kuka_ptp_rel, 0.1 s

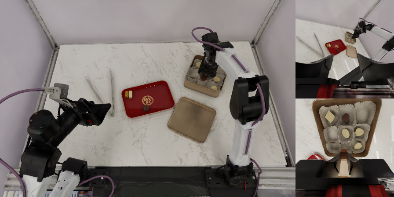R joints 9 119 101 -51 11 33, 453 -239 94, 37 -11 -92, -41 -91 -6, 20. L joints -12 23 45 -30 18 -28, 183 194 312, 85 -51 -13, -38 -78 50, 87. Camera -169 7 955, 50 3 -86, 0 -100 -3

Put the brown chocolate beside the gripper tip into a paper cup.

R: PTP_REL {A1 -0.02, A2 1.05, A3 -0.07, A4 0.15, A5 0.00, A6 -0.04}
R: GRIP(4.3)
